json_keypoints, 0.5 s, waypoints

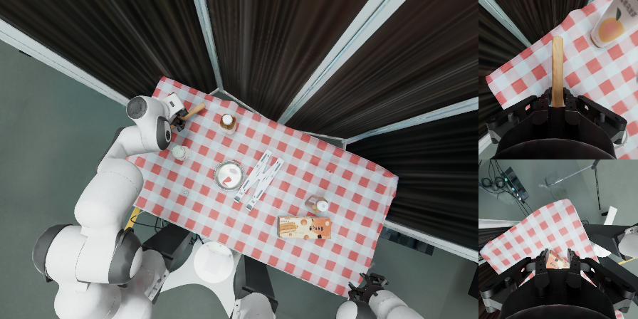R 328 -493 244, 0 0 -100, -86 50 0, 42. L 646 356 78, 16 -12 -98, -58 -82 0, 23. Camera 531 37 1143, 4 2 -100, 37 -93 0
{"right": {"points": [327.6, -492.5, 364.4, 354.5, -508.5, 244.5, 301.3, -477.3, 244.3]}, "left": {"points": [627.0, 369.9, 195.2, 633.9, 338.1, 77.7, 658.9, 373.7, 77.6]}}

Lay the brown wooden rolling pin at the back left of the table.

{"right": {"points": [327.6, -492.5, 364.5, 354.4, -508.4, 244.6, 301.3, -477.3, 244.4]}, "left": {"points": [632.4, 372.7, 150.0, 646.9, 350.4, 32.5, 658.4, 366.7, 32.6]}}
